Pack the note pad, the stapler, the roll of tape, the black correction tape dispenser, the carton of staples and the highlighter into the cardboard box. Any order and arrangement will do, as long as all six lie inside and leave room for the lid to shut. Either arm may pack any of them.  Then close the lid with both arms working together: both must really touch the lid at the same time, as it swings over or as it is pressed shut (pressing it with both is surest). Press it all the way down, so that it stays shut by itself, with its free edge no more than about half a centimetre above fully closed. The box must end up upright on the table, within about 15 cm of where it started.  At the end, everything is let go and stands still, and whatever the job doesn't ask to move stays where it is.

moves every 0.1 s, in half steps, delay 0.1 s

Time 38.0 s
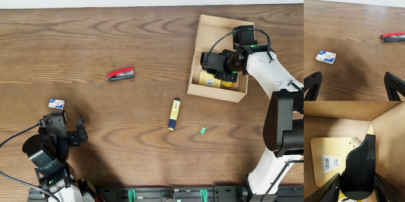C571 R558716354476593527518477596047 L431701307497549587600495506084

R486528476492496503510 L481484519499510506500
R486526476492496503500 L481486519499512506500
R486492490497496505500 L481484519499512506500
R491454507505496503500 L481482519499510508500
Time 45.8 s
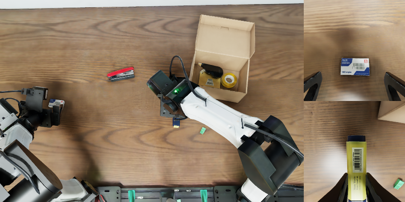C571 R519712316505598519600495497024 L408715323511573567599499485084

R481412507500448514490
R481412507500448516490
R481410505499448516490
R480404503499448516490
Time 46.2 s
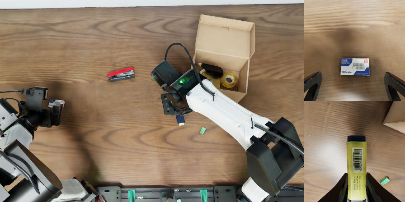C571 R520705316500599512598498521024 L408715323511573567599499485084

R481398505501448518490
R481418505505462517490
R483442505508476515490
R486458500508488511490
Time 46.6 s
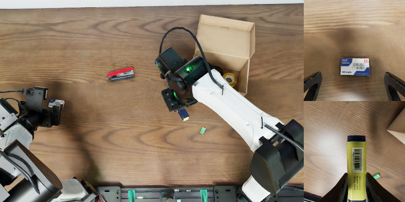C571 R519696316493600506591503541024 L408715323511573567599499485084

R490460502509494509490
R492460503509496509490
R492460503509498509490
R492462503509500507490
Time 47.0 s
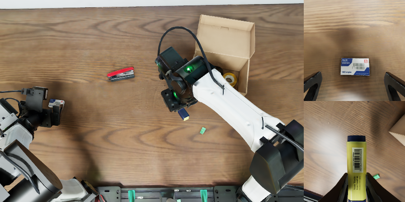C571 R518695316492599506589505544024 L408715323511573567599499485084

R494472503507500505490
R496488501
hold
hold
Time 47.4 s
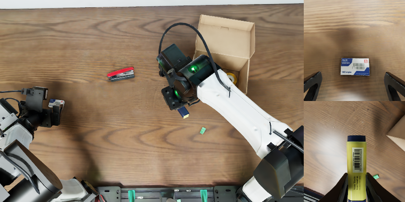C571 R517691316489599510589505545024 L408715323511573567599499485084

hold
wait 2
R516500512500494502490 L510526502498500498500
R530498524501488504490 L523554505495502497500
R549500539499476506490 L528568508493502495500
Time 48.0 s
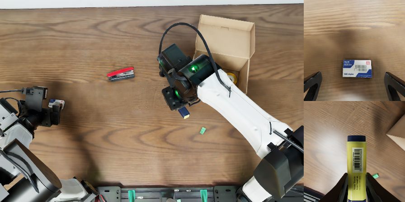C571 R519691317489599509589506545024 L408716324511572568599501484084

R560504547499464508490 L522566511493500495500
R542504536499466506490 L511542508495498497500
R537504533499458508490 L510524500493496497500
R540506538498450510490 L507512495495496497500
